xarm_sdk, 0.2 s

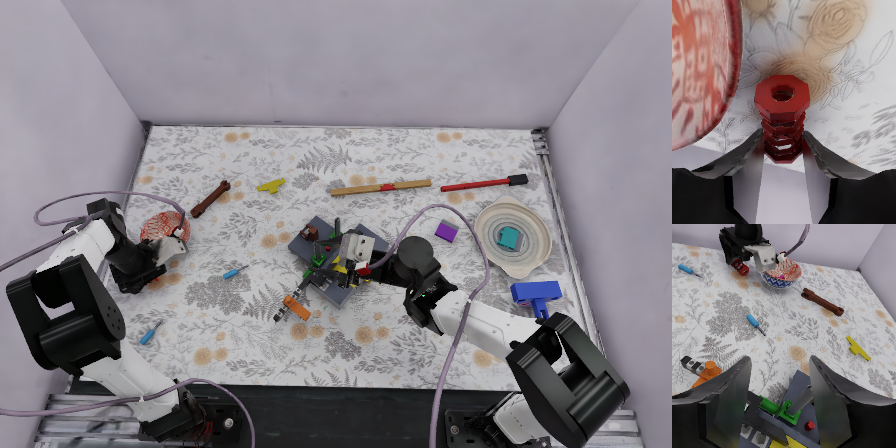R 290 56 199, 20 98 -2, 94 -18 27, 46. L 286 487 19, 0 0 -100, -84 -53 0, 30. Camera -5 10 909, 46 2 -89, 2 -100 0
right.set_servo_cartesian([289.8, 56.2, 198.7, 93.3, -74.2, 165.5])
right.set_gripper_position(424)
left.set_servo_cartesian([286.0, 487.2, 19.4, -179.9, -0.1, -57.7])
left.set_gripper_position(271)

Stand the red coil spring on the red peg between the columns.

right.set_servo_cartesian([289.8, 56.2, 198.8, 93.0, -74.2, 165.8])
right.set_gripper_position(425)
left.set_servo_cartesian([286.8, 488.1, 41.9, -179.6, -0.1, -57.7])
left.set_gripper_position(0)
